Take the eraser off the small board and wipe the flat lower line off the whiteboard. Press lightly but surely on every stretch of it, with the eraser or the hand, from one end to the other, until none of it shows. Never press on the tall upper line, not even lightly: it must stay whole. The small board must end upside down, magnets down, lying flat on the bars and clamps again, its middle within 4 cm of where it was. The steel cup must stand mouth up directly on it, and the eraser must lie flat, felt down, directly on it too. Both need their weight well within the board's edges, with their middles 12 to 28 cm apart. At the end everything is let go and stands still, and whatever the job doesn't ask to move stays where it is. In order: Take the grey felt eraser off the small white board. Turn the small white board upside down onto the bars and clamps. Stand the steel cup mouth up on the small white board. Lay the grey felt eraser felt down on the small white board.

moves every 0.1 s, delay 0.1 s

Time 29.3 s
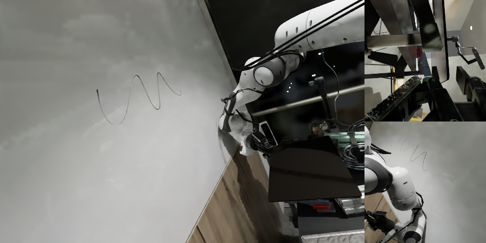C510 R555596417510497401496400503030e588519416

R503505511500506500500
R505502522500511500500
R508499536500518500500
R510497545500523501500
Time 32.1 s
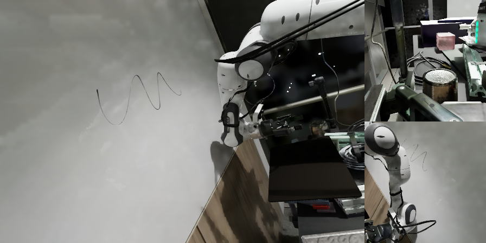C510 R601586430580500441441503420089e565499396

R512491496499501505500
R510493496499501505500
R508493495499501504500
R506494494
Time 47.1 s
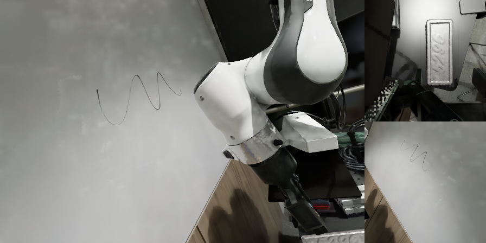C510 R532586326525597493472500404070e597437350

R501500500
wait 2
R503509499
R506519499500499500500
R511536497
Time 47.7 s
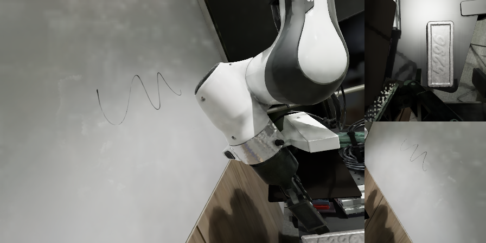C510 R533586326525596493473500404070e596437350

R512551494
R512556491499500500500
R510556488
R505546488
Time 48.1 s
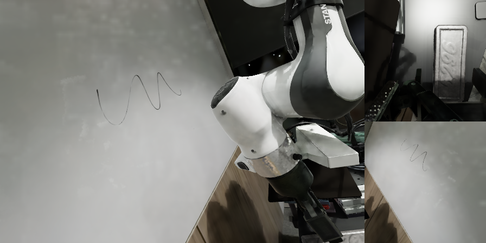C510 R537595327525597496475502403070e591439353

R500536490
R496523491
R493514492
R492509493499501501460
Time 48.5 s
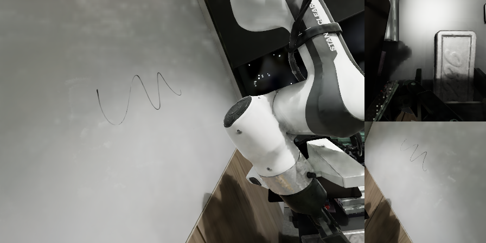C510 R540606326526596494475501403070e582445357

R493508494499501501460
R494507494500501501460
R496507495499501501460
R497506495499501500460
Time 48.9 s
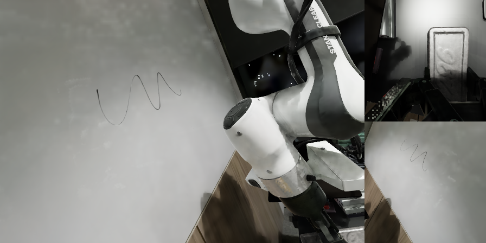C510 R539606325525597495475501403048e581446357

R498506496499501500460
R497495496499501500460
R497484497498501500460
R498463500
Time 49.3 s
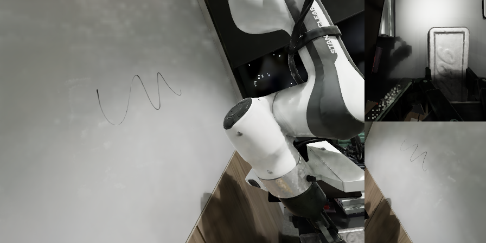C510 R538606325525597495475501403047e582445357

R501443505
R507438523501501499490
R513440538503501499490
R525458558504503499490
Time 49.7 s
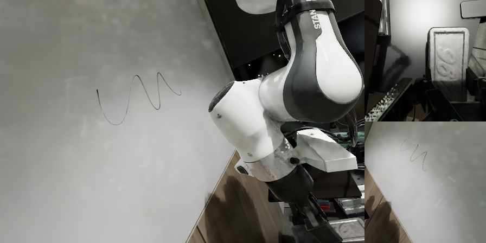C510 R535594324525596489471496404047e590440355

R534474571503505498490
R539488580503506497490
R541496583501508497490
R539501579500508497490
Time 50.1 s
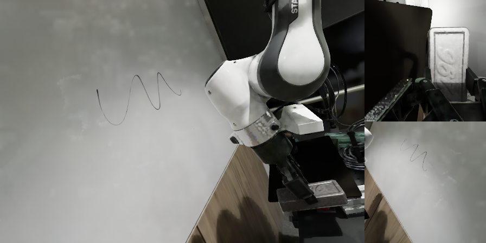C510 R541586343525596490465499406047e603434348

R536504573499508497490
R527513549499505497490
R519521529
R511523509
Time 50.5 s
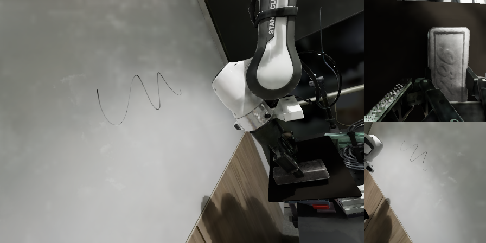C510 R549588365526596488457501410047e606434352

R507523499
R504516496
R503509498
R504507498498500500524
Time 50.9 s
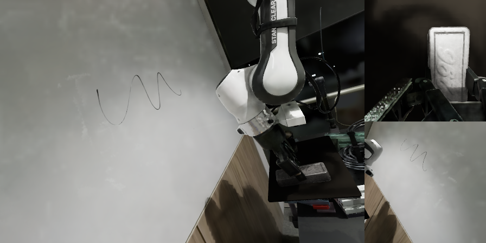C510 R551593366527595488458501409047e603435357

R504507498498500500524
R504507498498500500524
R504506499498500500518
R504494500499501500527
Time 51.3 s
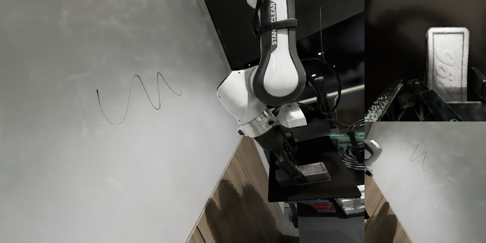C510 R551594365527595487458500409067e602436358

R503482502500500500518
R502459501501500500517
R502438501501499500508
R503422502502498500500
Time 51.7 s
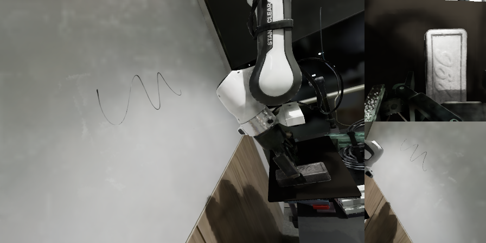C510 R551591365527595484455497411089e604435356

R503413503504497501500
R504423500504497501500e559495427
R505436496503497501500e550500444
R505458493
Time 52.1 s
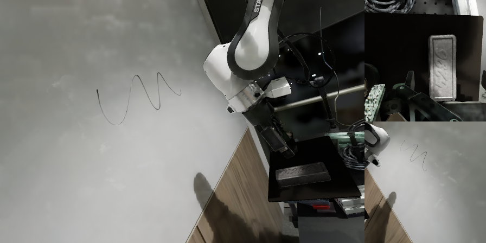C510 R551571368528595487456501410089e616432338

R504476492
R503487491497499501500
R503492491496499500500
R503493491496499500500
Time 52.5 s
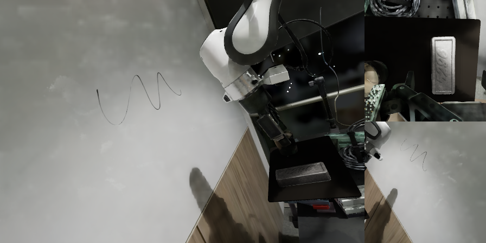C510 R551565368527596489456503410089e622432331

R502493490497499500500
R501493492
R500493495
R500494498
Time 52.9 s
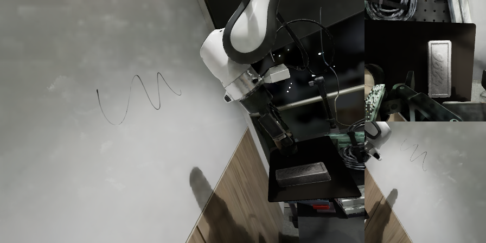C510 R552564366528595487457500410089e622432331

R500497500
hold
hold
hold
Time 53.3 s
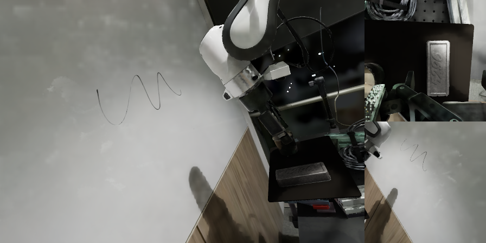C510 R552563366527595487457500410089e624432330

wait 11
R498500501
R498500501
R498500501
R498500501
hold
hold
hold
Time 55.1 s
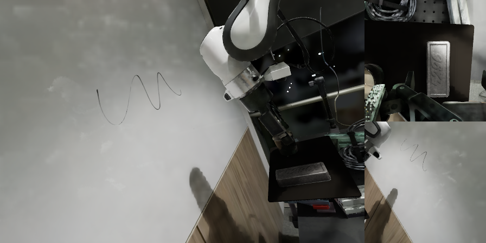C510 R552563366527595487457500410089e624432330

hold
hold
hold
hold
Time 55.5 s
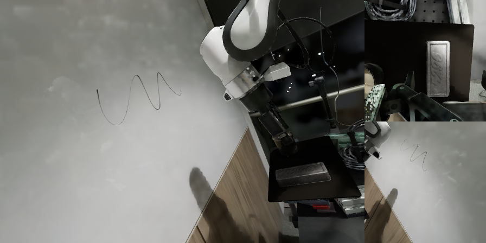C510 R552563366527595487457500410089e623432330

done
